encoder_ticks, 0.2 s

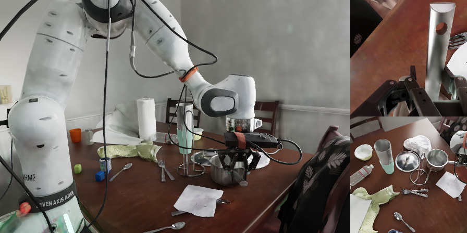R joints -15 22 -16 -123 13 144 -80, 485 -299 80, 0 0 -100, -65 76 0, 40. Camera -122 -620 443, 69 70 -21, 71 -71 -4
1876,2296,1862,652,2190,3681,1135,40

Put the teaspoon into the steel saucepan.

1878,2292,1861,646,2191,3684,1134,40
